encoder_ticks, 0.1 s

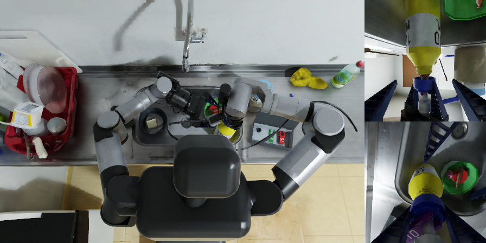R joints -100 -71 78 -118 -99 84 -127, 333 -180 224, 1 0 -100, 95 32 1, 56. L joints -72 36 -63 -68 139 62 -3, 359 -118 209, -30 -84 -45, 94 -33 0, 102. Camera -18 29 1218, 33 0 -94, -1 -100 0
910,1246,2937,701,927,3005,601,56,1229,2455,1331,1277,3626,2750,2009,102

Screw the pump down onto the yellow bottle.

919,1249,2943,701,936,2997,603,15,1229,2455,1331,1277,3626,2750,2009,103
